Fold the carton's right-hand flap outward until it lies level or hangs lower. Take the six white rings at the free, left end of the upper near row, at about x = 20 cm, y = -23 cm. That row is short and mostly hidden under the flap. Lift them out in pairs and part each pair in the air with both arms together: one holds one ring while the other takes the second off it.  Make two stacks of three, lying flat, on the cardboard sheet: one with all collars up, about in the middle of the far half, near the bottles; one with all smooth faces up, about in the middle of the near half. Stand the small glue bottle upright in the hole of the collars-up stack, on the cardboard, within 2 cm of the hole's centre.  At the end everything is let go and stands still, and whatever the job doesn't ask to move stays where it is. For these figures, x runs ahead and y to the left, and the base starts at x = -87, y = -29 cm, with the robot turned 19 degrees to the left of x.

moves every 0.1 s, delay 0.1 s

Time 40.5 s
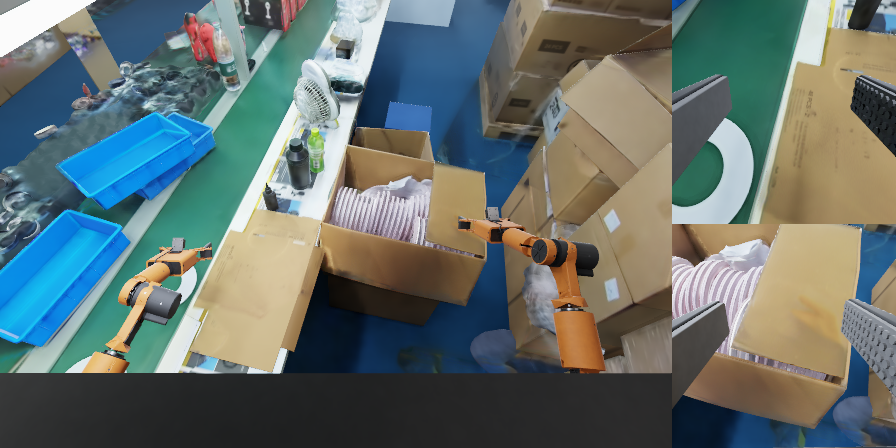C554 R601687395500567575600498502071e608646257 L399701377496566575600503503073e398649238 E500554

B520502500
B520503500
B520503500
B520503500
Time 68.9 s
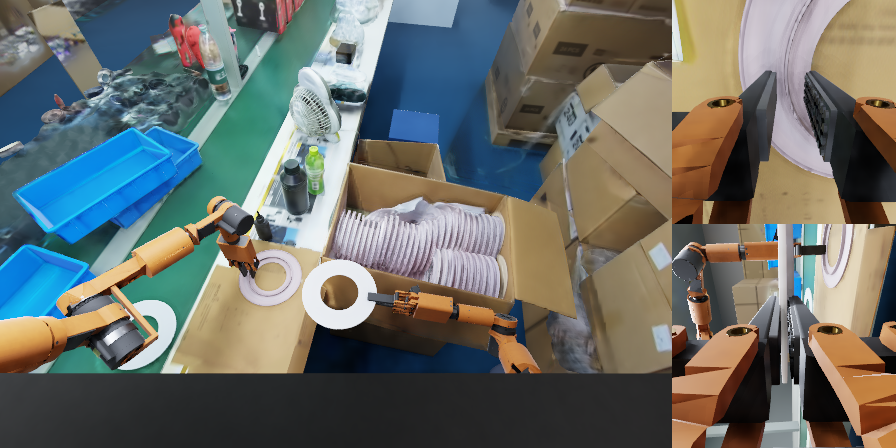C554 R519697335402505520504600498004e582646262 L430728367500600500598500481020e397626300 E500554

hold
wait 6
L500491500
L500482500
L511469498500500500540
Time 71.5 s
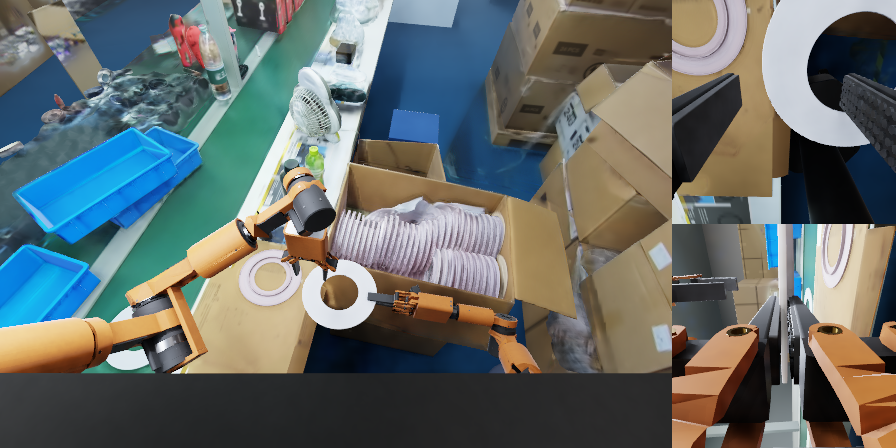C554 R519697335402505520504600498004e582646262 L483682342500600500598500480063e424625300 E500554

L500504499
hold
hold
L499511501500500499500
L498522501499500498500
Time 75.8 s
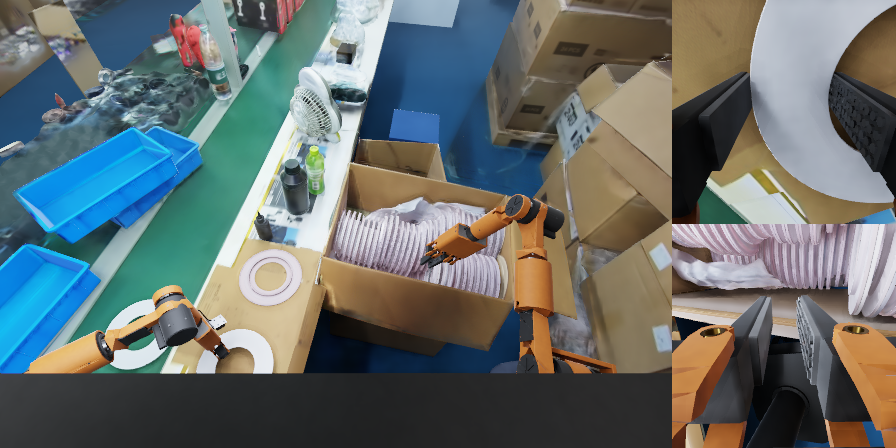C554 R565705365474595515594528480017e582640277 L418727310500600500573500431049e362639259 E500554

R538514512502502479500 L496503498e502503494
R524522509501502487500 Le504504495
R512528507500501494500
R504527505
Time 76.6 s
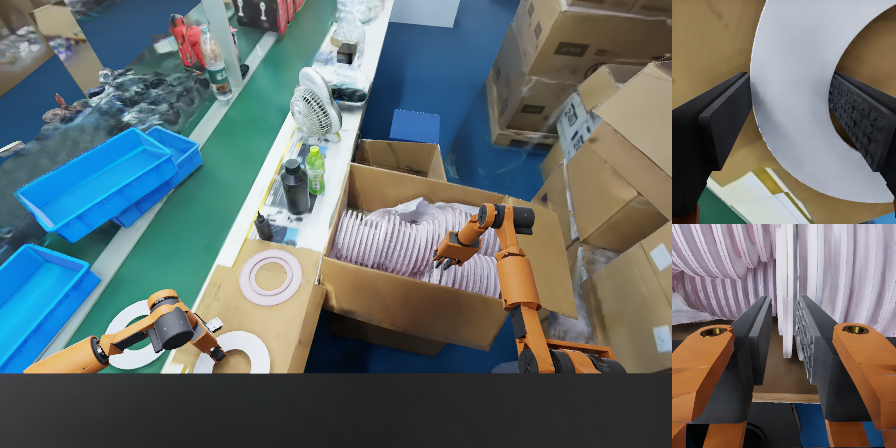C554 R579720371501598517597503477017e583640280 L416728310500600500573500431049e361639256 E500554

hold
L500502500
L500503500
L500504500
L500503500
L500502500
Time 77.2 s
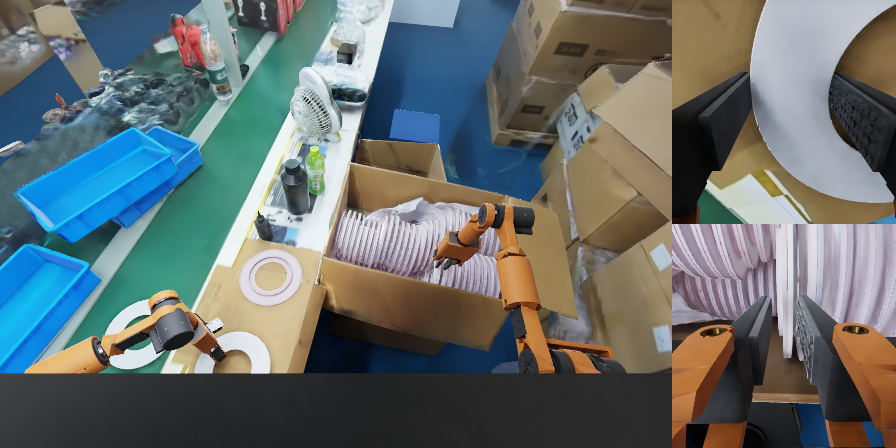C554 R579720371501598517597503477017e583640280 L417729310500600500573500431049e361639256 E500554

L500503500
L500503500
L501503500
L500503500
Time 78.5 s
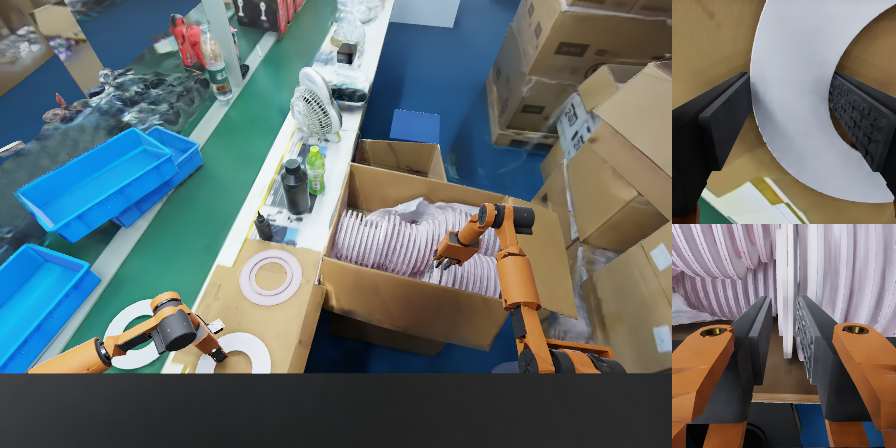C554 R579720371501598517597503477017e583640280 L417731310500600500572500431049e362640256 E500554

L500500500500500500513
L500500500500500500506
hold
hold
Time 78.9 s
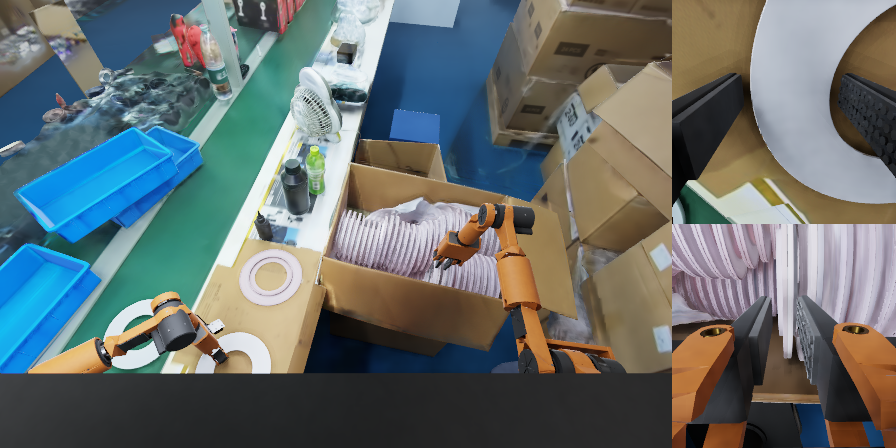C554 R579720371501598517597503477017e583640280 L417731310500600500572500431060e362640256 E500554

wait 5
R499502500
R499503500
R499504501
R499505501
R499504500
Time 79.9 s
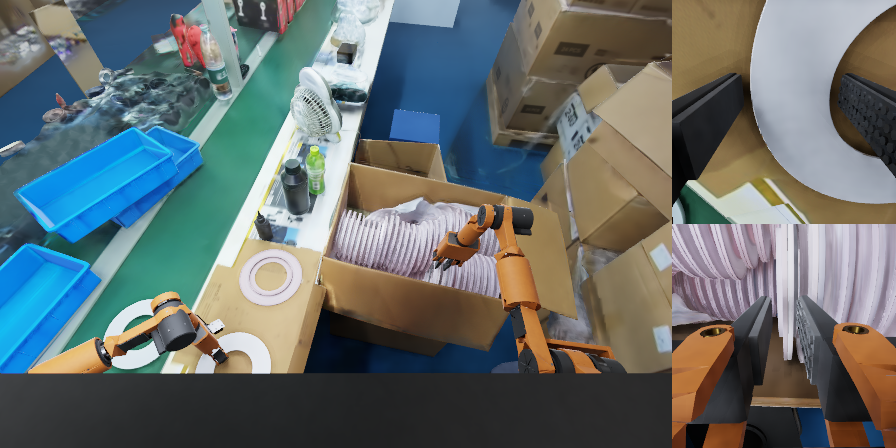C554 R579721371501598517597503477017e583639280 L417731310500600500572500431060e362640256 E500554

R500504500
R500504501
R500504501
R500503501
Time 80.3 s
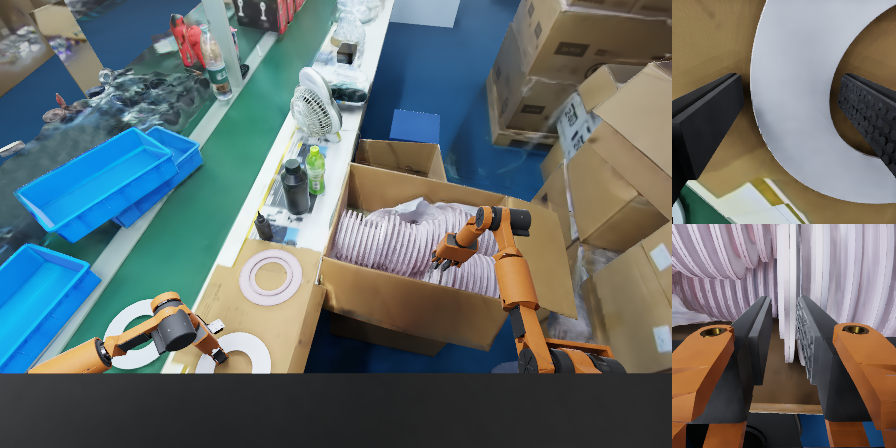C554 R579723371501598517597503477017e583639280 L417731310500600500572500431060e362640256 E500554

R501503500
R502503500
R502503500
R502503500
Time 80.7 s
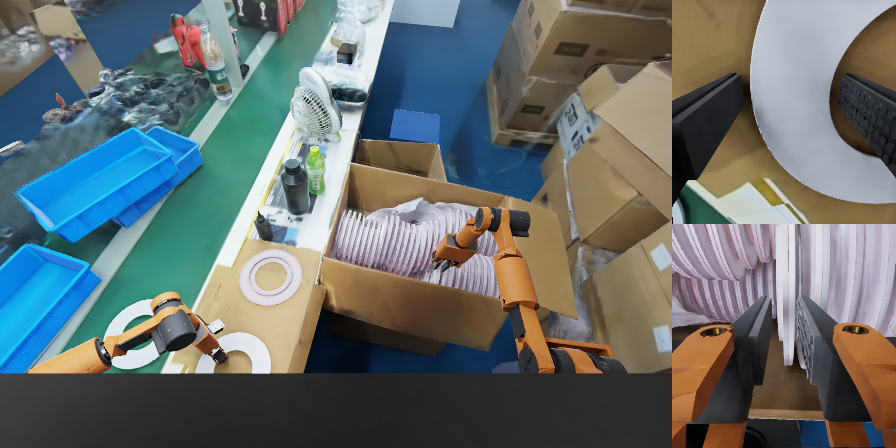C554 R579724371501598517597503477017e583639280 L417731310500600500572500431060e362640256 E500554

R501504500
R500505501
R500505501
R500504501
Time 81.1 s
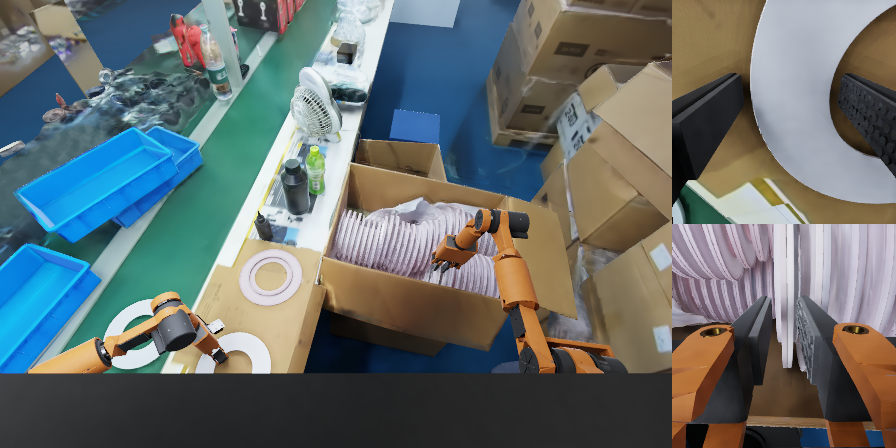C554 R579726371501598517597503477017e583639280 L417731310500600500572500431060e362640256 E500554

R500504501
R500505501
R500505501
R499504501
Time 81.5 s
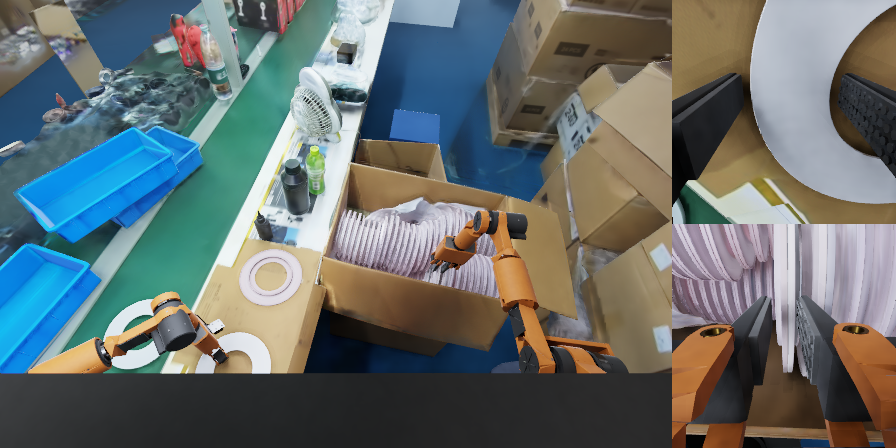C554 R579728372501598517597503477017e583639281 L417731310500600500572500431060e362640256 E500554

R499503501
R498502501
R497502501
R496503501
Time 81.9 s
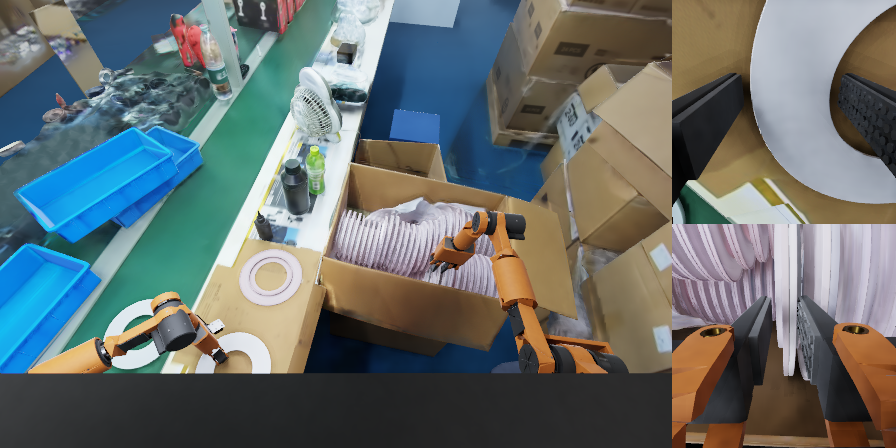C554 R579729372501598517597503477017e583639281 L417731310500600500572500431060e362640256 E500554

R496503501
R498502501
R499502501
R499504501
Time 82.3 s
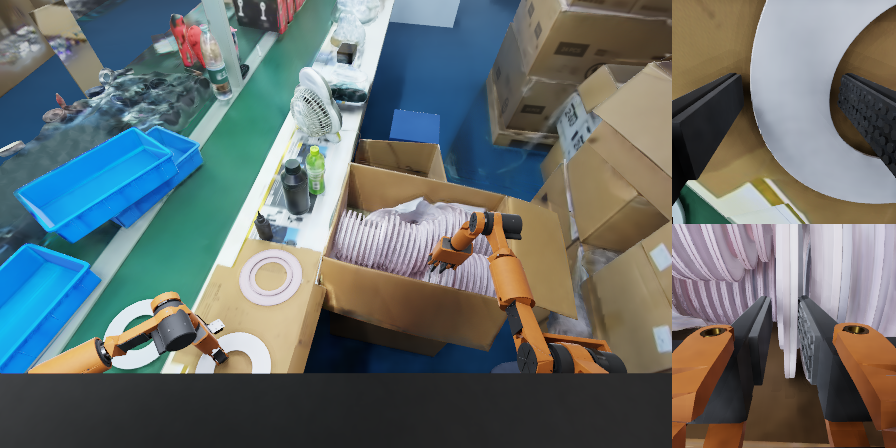C554 R578730373501598517597503477017e583638282 L417731310500600500572500431060e362640256 E500554

R500505501
R500504501
R500503500
hold
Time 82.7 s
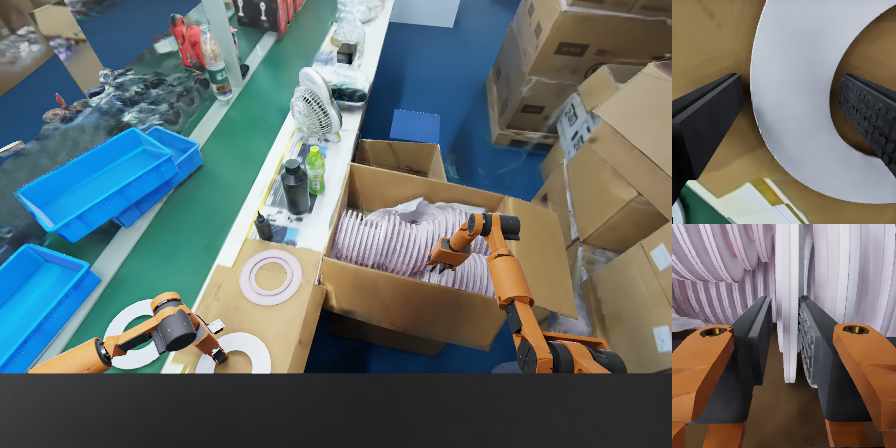C554 R578731373501598517597503477017e583638283 L417731310500600500572500431060e362640256 E500554

hold
hold
hold
R500500500500500499483
R500500500500500499483
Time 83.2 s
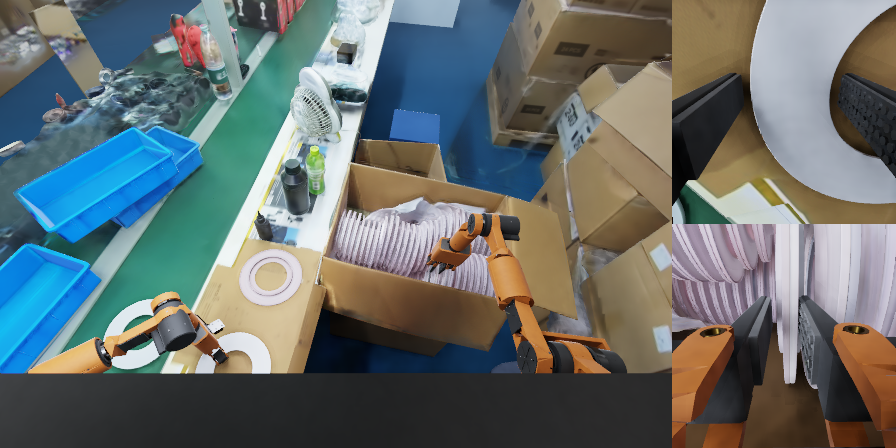C554 R578731373501598517597503477014e583638283 L417731310500600500572500431060e362640256 E500554

R500501500500500500490
R499500501500500500492
R499500500500500500492
R500501500500500500492
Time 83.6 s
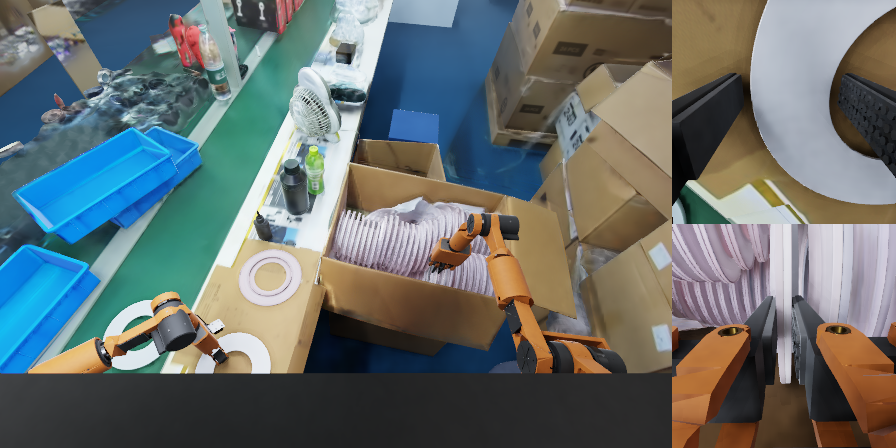C554 R578731373502598517597502477008e583638283 L417731310500600500572500431060e362640256 E500554

R500492501 L500492500
R500482503 L500485500
R500473505499499501492 L509478504500497500464
R500466508 L515474507500494500464
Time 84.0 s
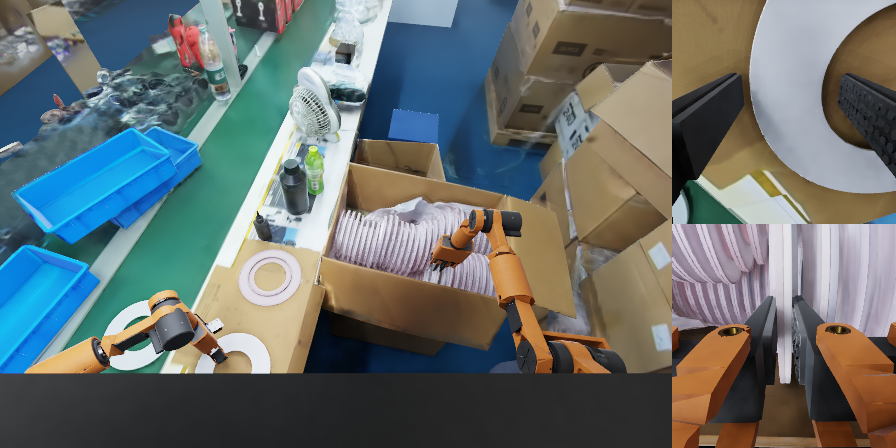C554 R578727373502599517597502477008e583637283 L417727310500600500573500432056e363640257 E500554

R502453511498498503493 L524469511500492500473
R503443513497497504493 L528467513500490500493
R502448513499498512493 L533465516500489499500
R501457511500498519493 L535464517500489499500
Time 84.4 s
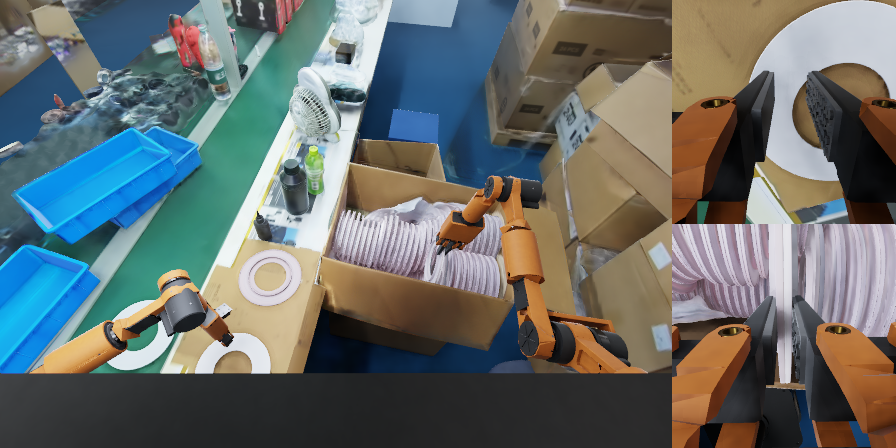C554 R577706378494599514598509481008e585633290 L426714314500600499582500442022e372642263 E500554

R502466506500499524493 L535463517500489500500
R500469505501498527493 L535463517500488500500e548503522
R497475502501499528493 L536463518501488500500e550501521
R495479499501499529493 L537463517501488500500
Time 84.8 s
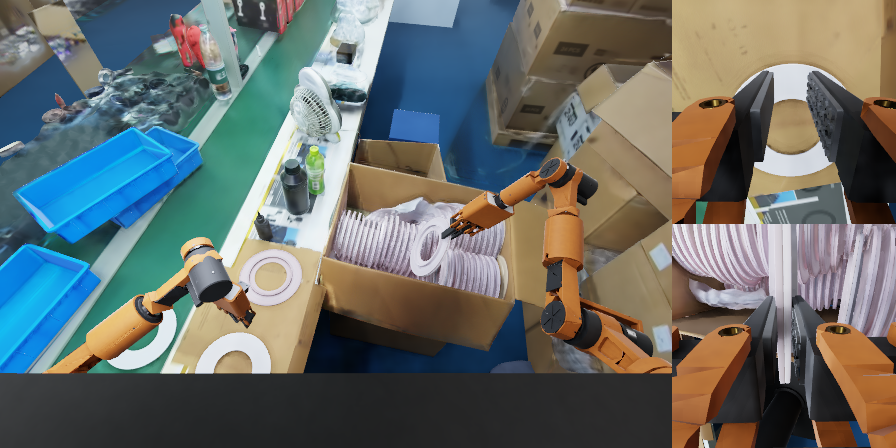C554 R577692380459590514589543484008e594629295 L441698321500600500591500458022e389643273 E500554

R488486493502499529493 L537464518500489499500
R483491489503499528493 L538466518500490499500
R474500480504500528493 L541470519500491500500
R468506474504500529493 L543473520500493500500
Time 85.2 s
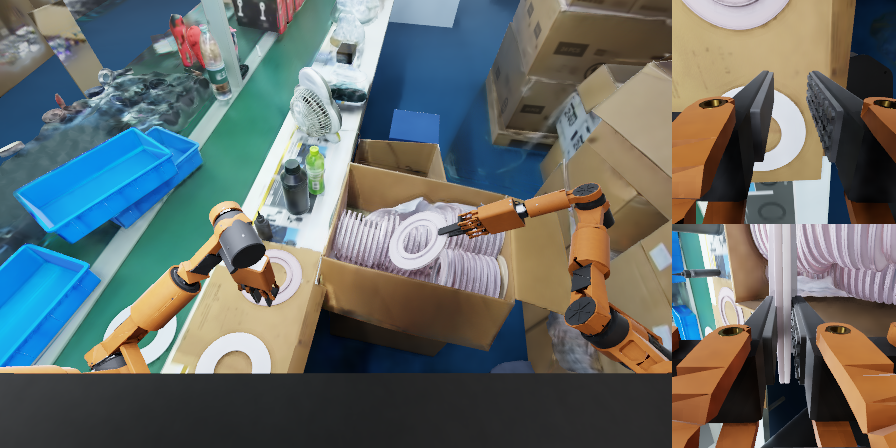C554 R570686377425564516563577488008e602629294 L457684329500600500596500474022e408639283 E500554

R460512466504500528493 L543479521500495500500
R456512463504501527493 L543484521501497500500e527476527
R452513459503500523493 L539490518e518477526
R451512459502500518493 L533494517
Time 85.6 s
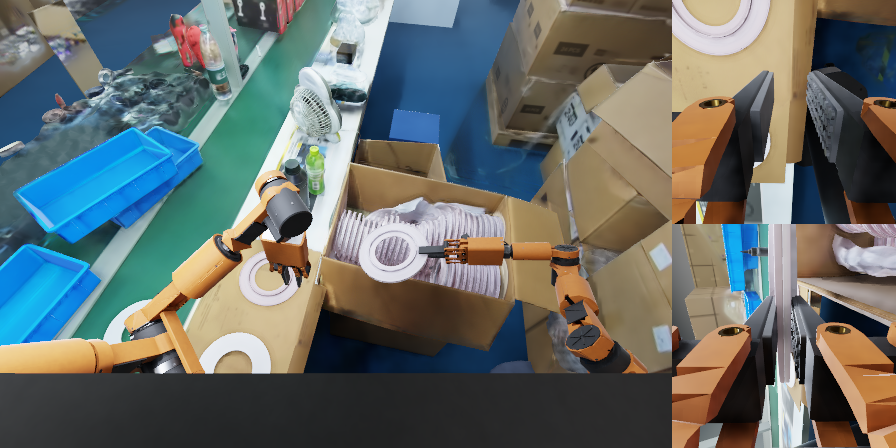C554 R553691363406529519528596495008e601635284 L474677337500600500598500481022e423631293 E500554

R449510459502500513493 L525500512
R448510458501500509493 L518503509
R450509459500500508493 L509510504e495494509
R453509461501500507493 L503514501e489498507
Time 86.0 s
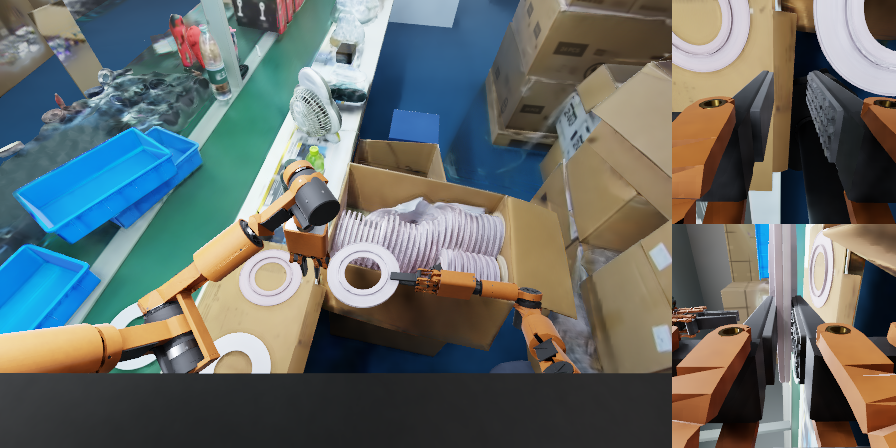C554 R532695346403511520511599497008e590642271 L484677342500600500598500480022e429625298 E500554

R466507472501500505493 L499510501
R477504481500500503493 L500503500
R490502491
R496501497 Le497499503
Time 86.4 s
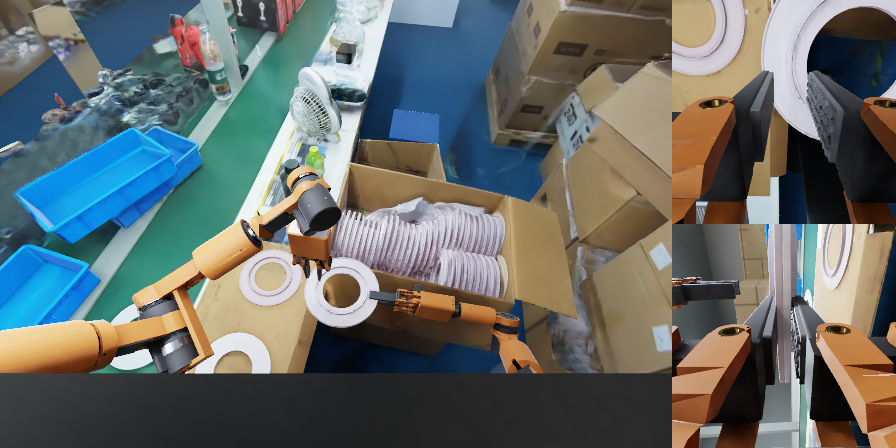C554 R520697335402505520504600498008e581645263 L484680342500600500598500480022e426625299 E500554

Le497498503
hold
hold
hold
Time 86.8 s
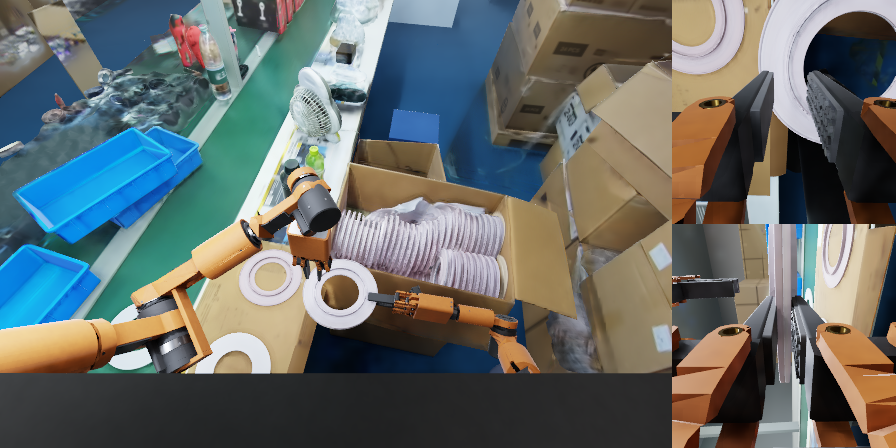C554 R519697335402505520504600498008e580645262 L484680342500600500598500480022e426625300 E500554

L500508501499500499500
L500514501
L500524501500500498500
L501532501500500497500
L500530500
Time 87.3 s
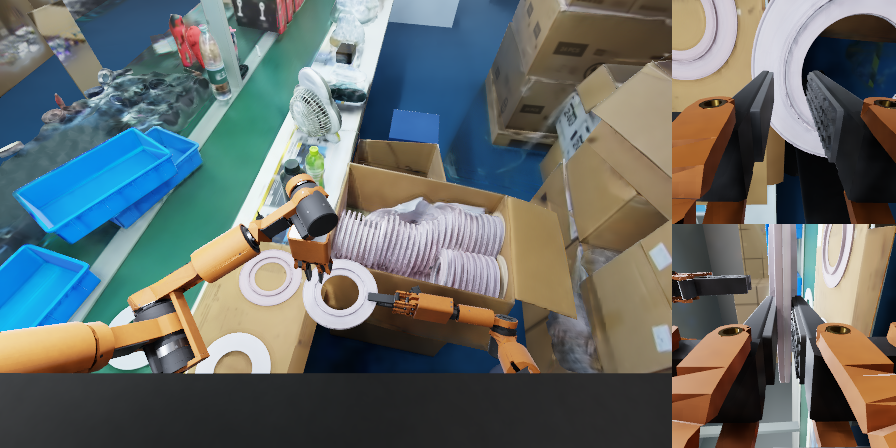C554 R519697335402505520504600498008e580645262 L485687343503600500598497480022e424626299 E500554

L500523500
L500517500500500499500
L500513500
L500507500500500500478
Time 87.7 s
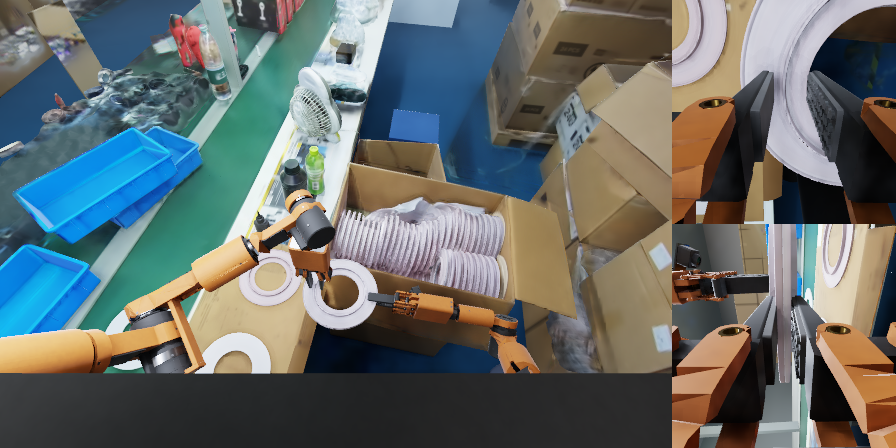C554 R519697335402505520504600498008e580645262 L485696343504600500598496480022e422629296 E500554

L500502501500500500478
L500501501500500500488
L500501500500500500493
L500500500500500500493
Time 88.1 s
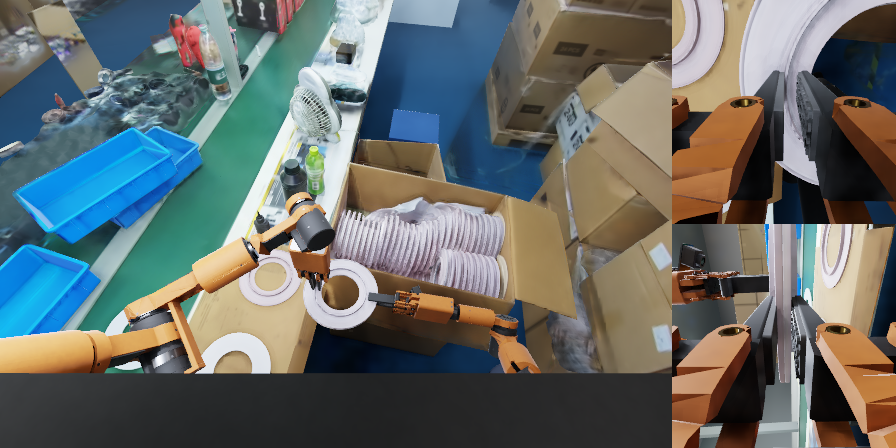C554 R519698335402505520505600498008e580645262 L485697343505600500598495480008e422629296 E500554

L500500500500500500493
R500500500500500500509 L497500500
L494499501
L488499503
L484499504
L481501503
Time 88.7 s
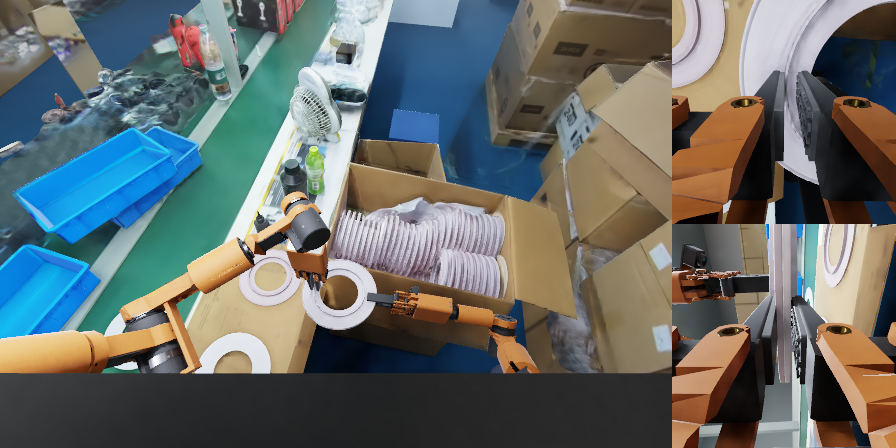C554 R518697335402504520504600498009e580645262 L484696342506600499598494479008e420629296 E500554

L479502504
L481502504
L480502504
R500501500500500500490 L481501504
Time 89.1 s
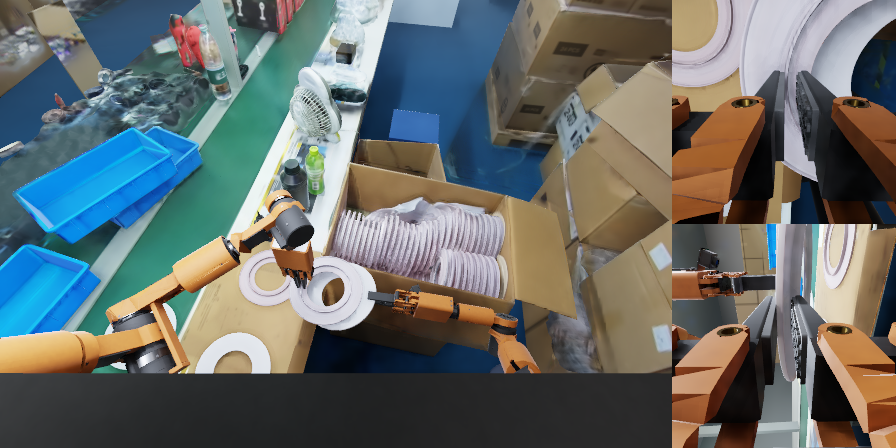C554 R519697335402504520504600499009e580645263 L474697345504600500598496480008e414630296 E500554

L479501504
L465501507500500501493
L451501509
L442501511500500502493
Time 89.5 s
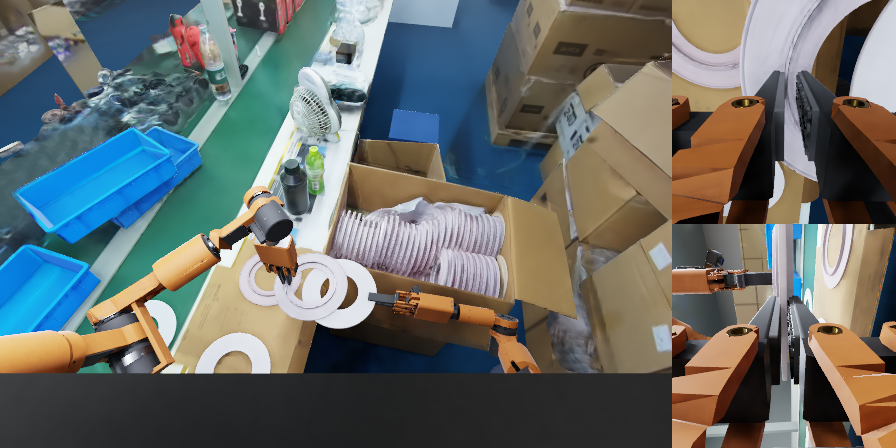C554 R519697335402505520505600499004e580645262 L462697347504600500598496480008e405631296 E500554

L438501512500499502493
L444504513500499502493
L451508514
L468522519
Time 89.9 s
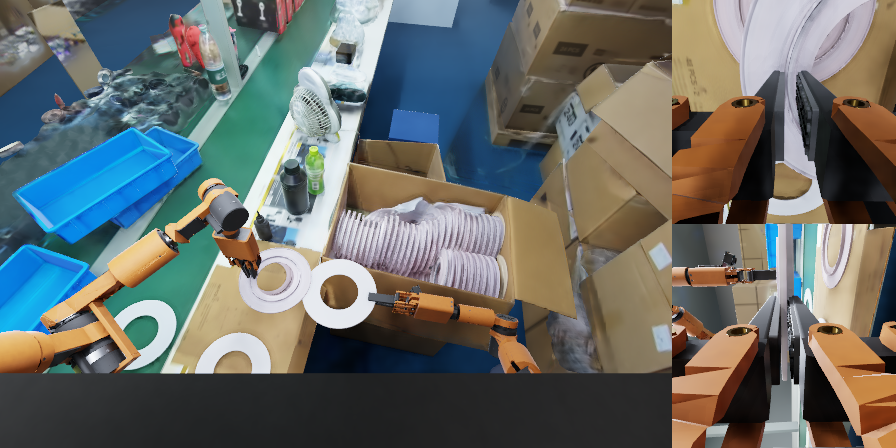C554 R519698335402505520505600498004e580645262 L439698352502600500598498480008e390630295 E500554

L480535523e503499503
L491541525e515498507
L497544527
L499533521
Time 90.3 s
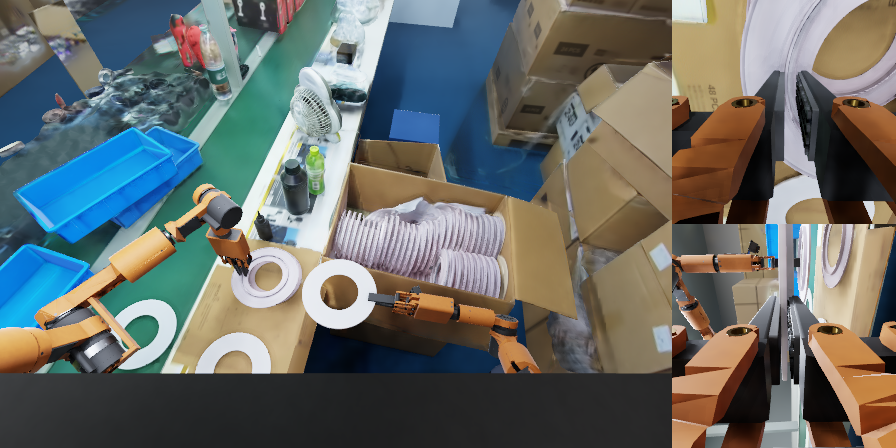C554 R519697335402505520504600498004e580645262 L430714362501600499598499480008e390629296 E500554

L500521514
L501510507
L501503502
hold
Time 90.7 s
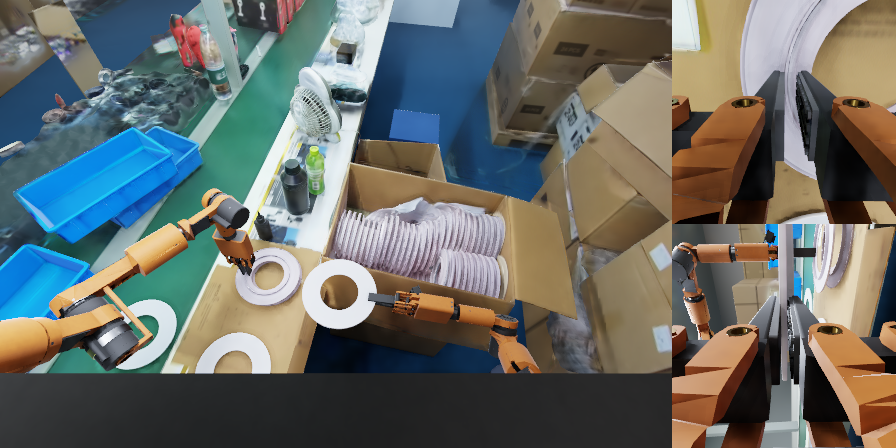C554 R519697335402505520504600498004e580645262 L429722367500600499598499481008e394627300 E500554

hold
hold
L501505501
L501511502
L501511501
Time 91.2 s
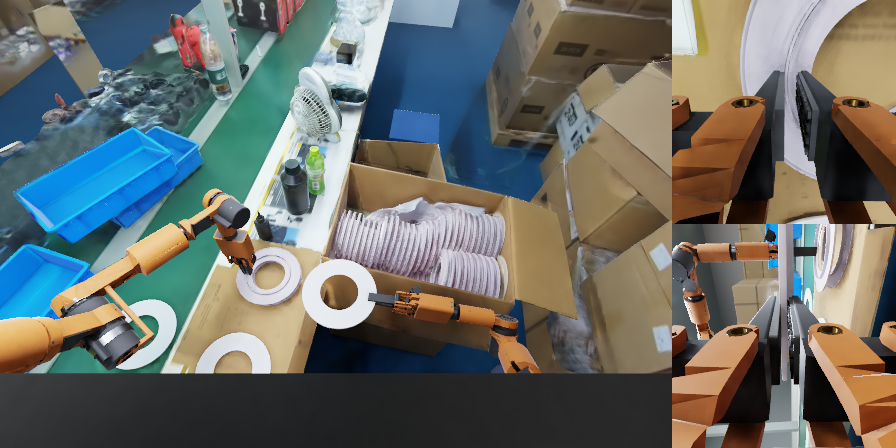C554 R519697335402505520504600498004e580645262 L430723367501600499598499481008e395626300 E500554

L501509500
L500505500500500500515
L500502500500500500515
L500501500500500500514
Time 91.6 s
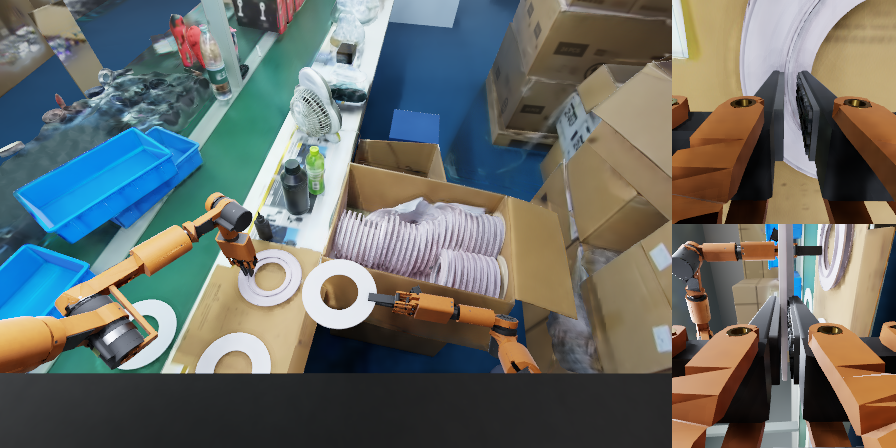C554 R519697335402505520504600498004e580645262 L430726367501600499598499481013e396626300 E500554

hold
hold
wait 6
L500491500
L500482500
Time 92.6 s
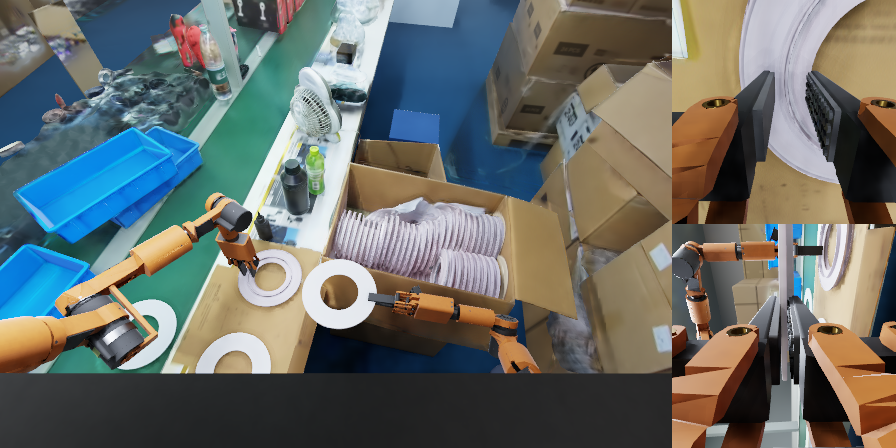C554 R519697335402505520504600498004e580645262 L430725367501600499598499480021e396626300 E500554

L510470499500500500540
L520461496500500500540
L528454495500500500532
L532451493500500501513
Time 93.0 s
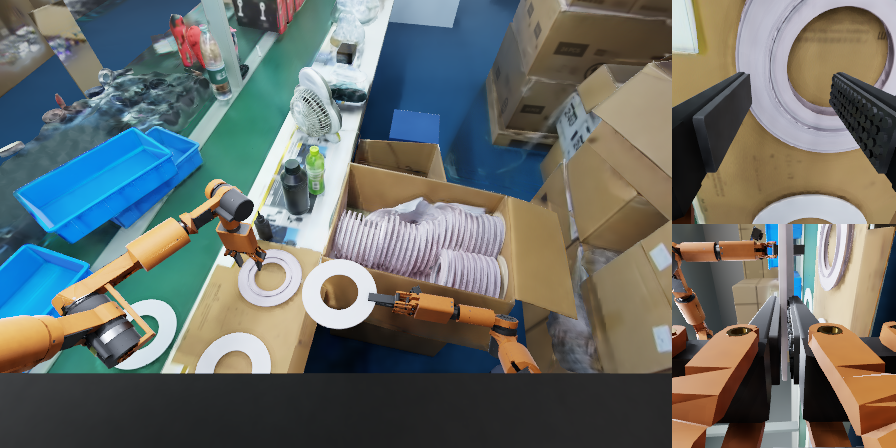C554 R519697335402505520504600498004e580645262 L435712366501600499598499481056e396626301 E500554

L534450493
L535451492
L540457487
L544462481
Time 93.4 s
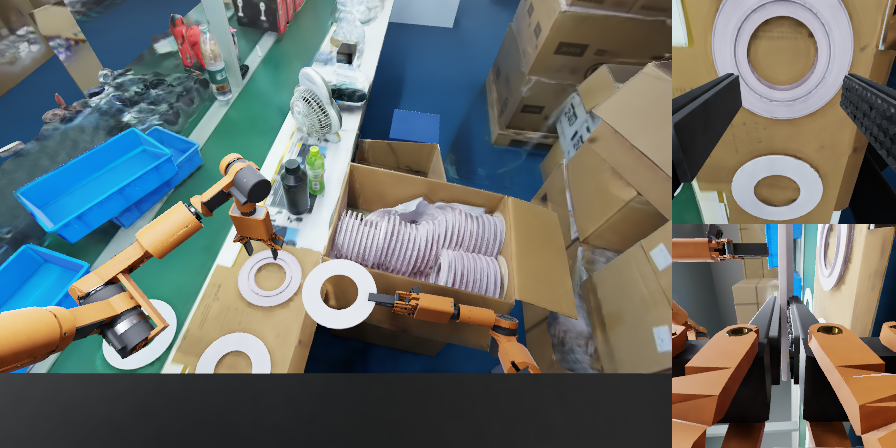C554 R519697335402505520504600498004e580645262 L450691363500600500598500481063e403623304 E500554

L547473473
L549482469
L546490467
L543493468
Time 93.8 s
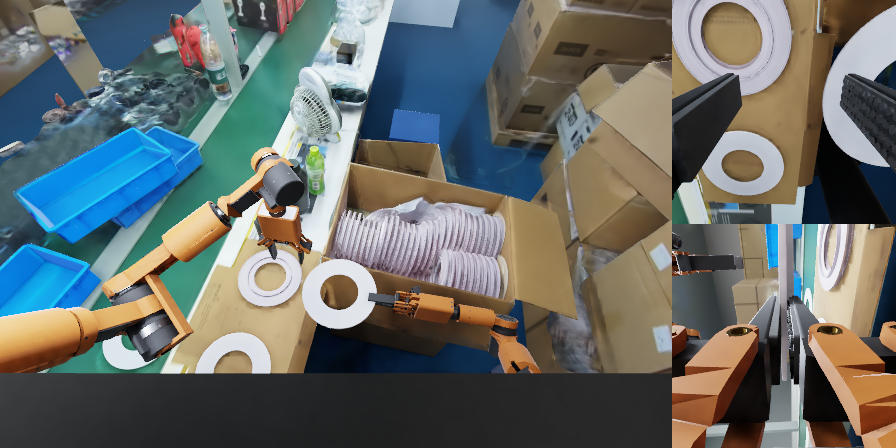C554 R519697335402505520504600498004e580645262 L470680352500600500598500481063e416623304 E500554

L532499476
L522503484
L511510492
L503517497e495503499
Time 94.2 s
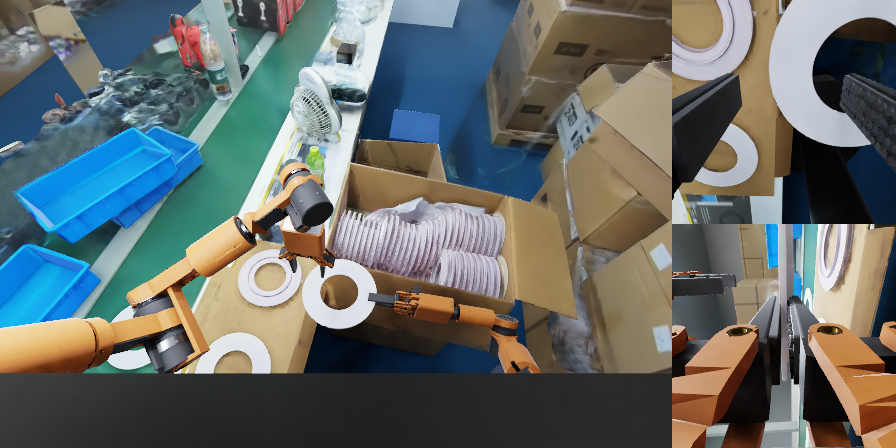C554 R519697335402505520504600498004e580645262 L482680343500600500598500481063e424625300 E500554

L500511499e494501502
L499504500
hold
hold
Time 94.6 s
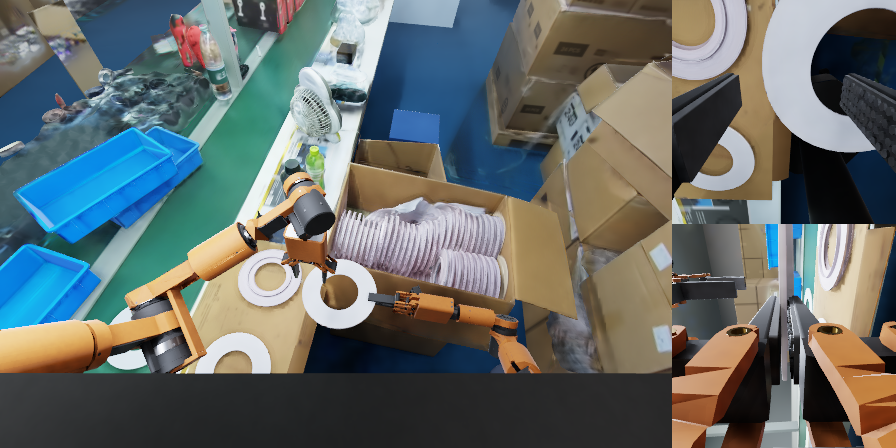C554 R519697335402505520504600498004e580645262 L482684342500600500598500480063e423626300 E500554

L500510501
L499521501500500498500
L499530502500501497500
L498536502500500497500
L499530501
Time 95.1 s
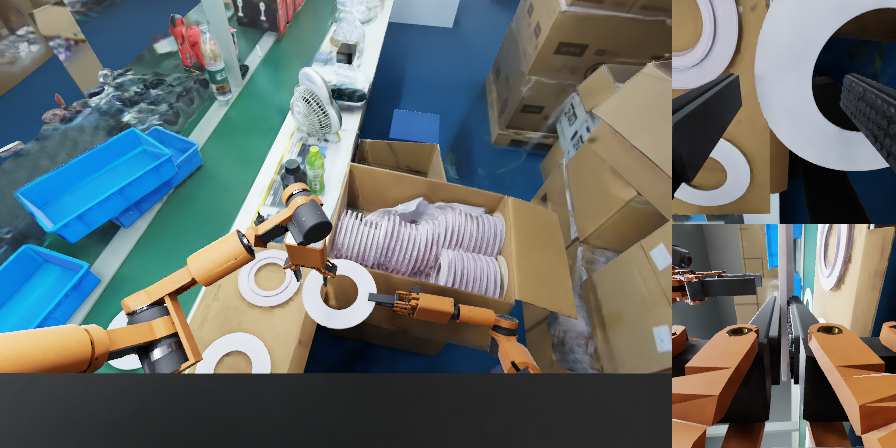C554 R519697335402505520504600498004e580645262 L483693343503600500598497480063e421628298 E500554

L499522500
L500511500500500500460
L500504500500500500460
L500501500500500500460
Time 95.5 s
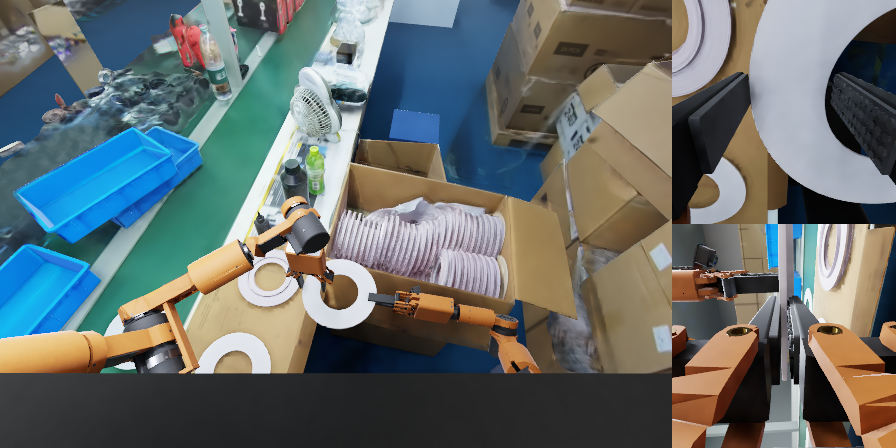C554 R519698335402505520505600498004e580645262 L482700344504600500598496480051e420630296 E500554

L500500500500500500460
L500500500500500500460
L500501500500500500460
hold
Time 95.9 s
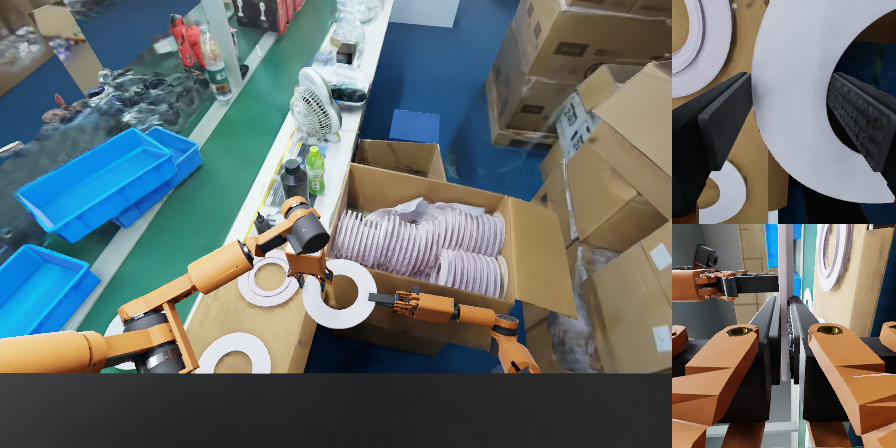C554 R519698335402505520505600498004e580645262 L482700344504600500598496480049e420630296 E500554

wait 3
R500500500500500500520
R500500500500500500520
R500500500500500500518
R500501500500500500506
hold
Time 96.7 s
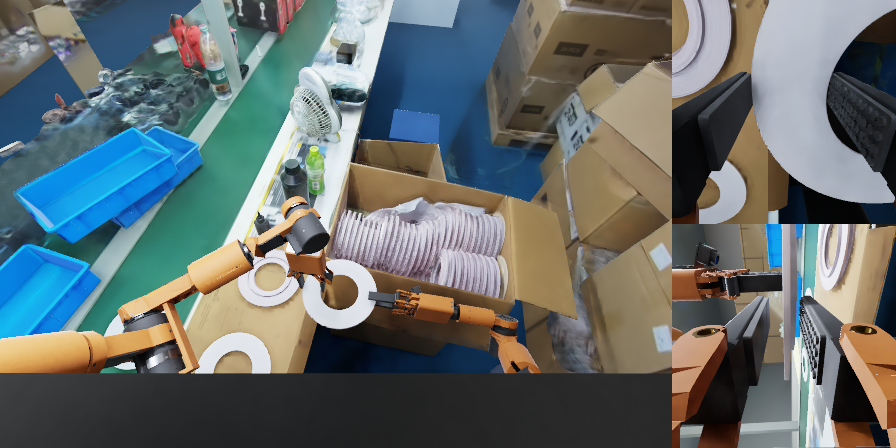C554 R519697335402504520504600499020e580645262 L482700344504600500598496480049e420630296 E500554

hold
hold
R510500498
R520500496
R531502500499500496500 L490500498
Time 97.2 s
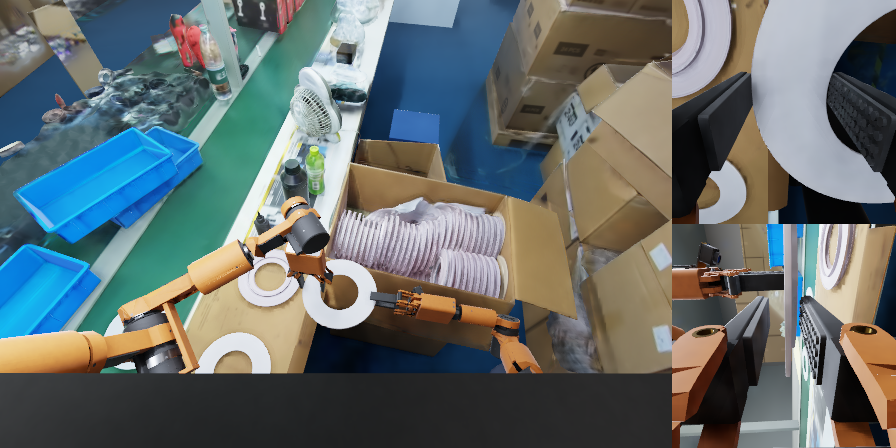C554 R522697334402504520504600499020e581645262 L482700344504600500598496480049e419630296 E500554

R538502504498500491500 L480500497
R533504513497500483500 L462504490500504501490
R526505522496500477500 L448507484500508501490
R522505527496499474500 L443515474500514501490
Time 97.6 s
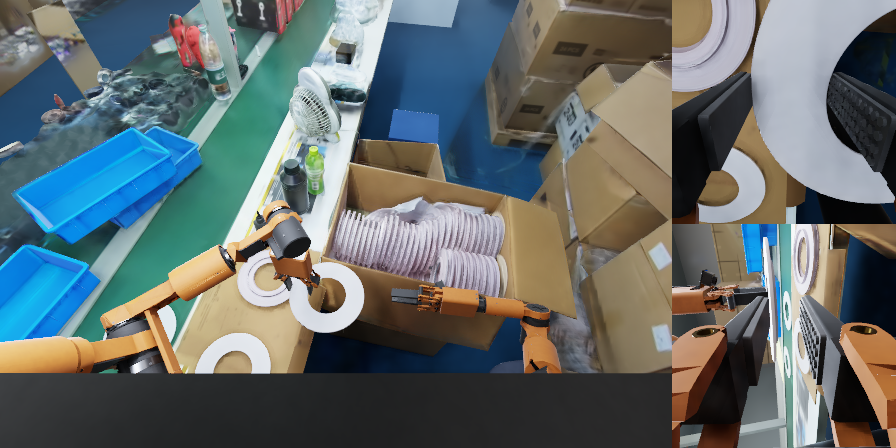C554 R536698338405523520522597494020e583646262 L471701341504600500597496476049e409633292 E500554

R523504530496499472500 L443520467500519502490e451520466
R524504530496500471500 L443522464500521502490e453518461
R526505529496500471500 L443522465500520502490
R529505528496500471500 L442523465500519502490
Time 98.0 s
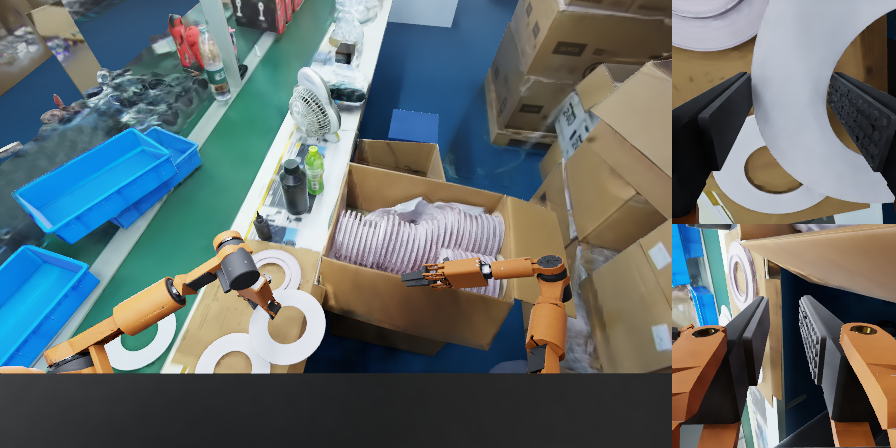C554 R546700350422560516559580487020e581644267 L447709327502600500586498450049e388639280 E500554

R532505527497501471500 L444523466500518502490
R537506524499502472500 L447526469500511501490e458502457
R541507522499502472500 L450528472500506501490e465502454
R546509519500503471500 L464523479
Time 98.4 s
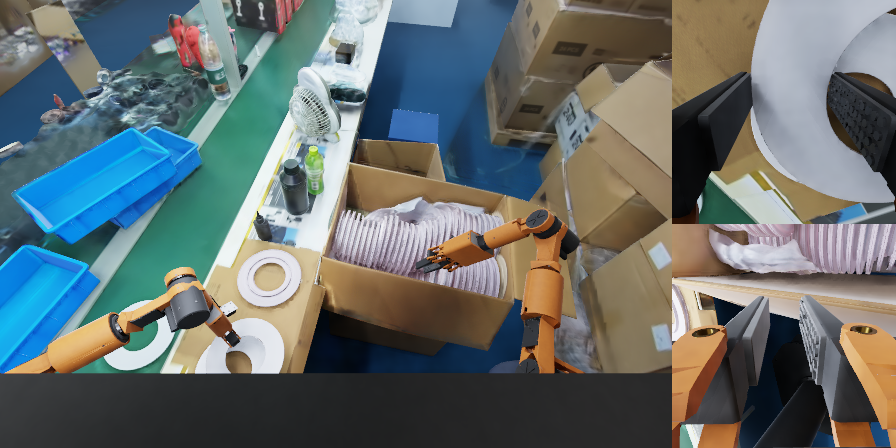C554 R560703360454588514586548482020e581641275 L425719314500600500573500432049e367639266 E500554

R550509517502504471500 L475516486
R545512512502503475500 L489507494
R538514511502502479500 L496502498
R523522509501501487500
